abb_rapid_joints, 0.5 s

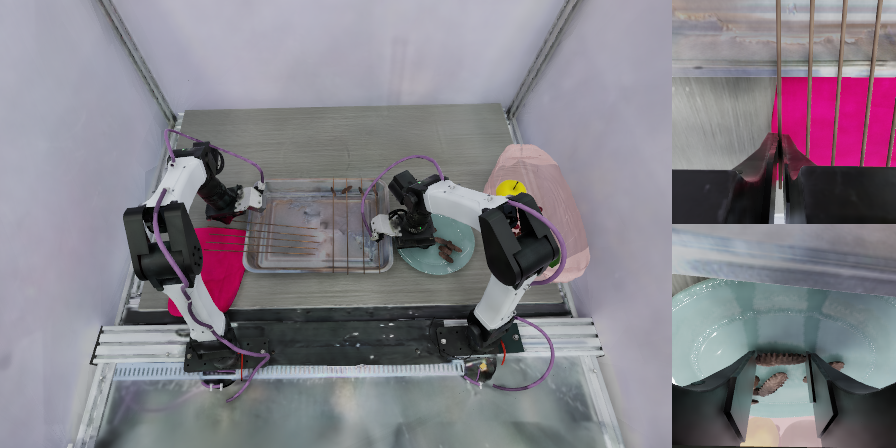R joints 26 102 62 -51 1 -67, 273 -208 23, 0 -1 -100, 100 6 0, 42. L joints 3 107 82 -67 16 96, 339 312 72, -3 -28 -96, -100 5 1, 2. Camera -154 37 941, 47 -1 -88, -5 -100 -1
T_ROB_R: MoveAbsJ [26.1,101.8,62.4,-50.5,0.6,-67.1], vmax, fine, tool0;
T_ROB_R: g_MoveTo 42.0;
T_ROB_L: MoveAbsJ [3.0,107.5,82.2,-67.2,15.7,96.0], vmax, fine, tool0;
T_ROB_L: g_MoveTo 1.6;

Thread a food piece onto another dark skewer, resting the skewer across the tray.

T_ROB_R: MoveAbsJ [29.7,90.4,65.4,-53.1,1.1,-72.1], vmax, fine, tool0;
T_ROB_R: g_MoveTo 39.9;
T_ROB_L: MoveAbsJ [6.0,99.0,85.5,-78.5,22.6,88.1], vmax, fine, tool0;
T_ROB_L: g_MoveTo 0.0;
